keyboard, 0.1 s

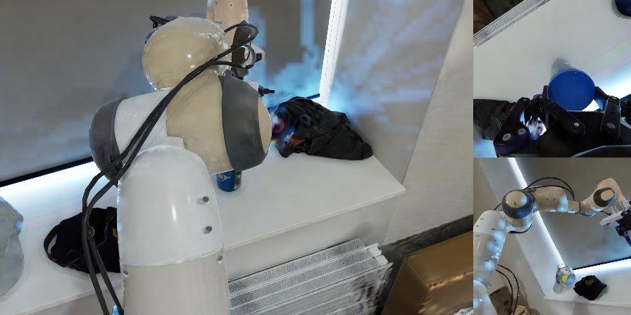R -19 695 912, 0 100 0, -99 0 12, 77. Camera 907, 0 66 75, 100 0 0

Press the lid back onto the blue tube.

> r3 w2 x17
